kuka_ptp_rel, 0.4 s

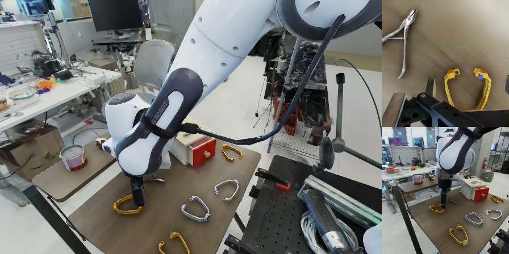R joints 7 50 4 -98 -6 149 -31, 643 124 45, 0 0 -100, -71 70 1, 89. Camera 272 421 611, 43 -71 -56, -86 -52 0

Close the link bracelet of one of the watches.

PTP_REL {A1 -0.25, A2 -0.04, A3 0.26, A4 -0.08, A5 -0.36, A6 0.01, A7 0.23}
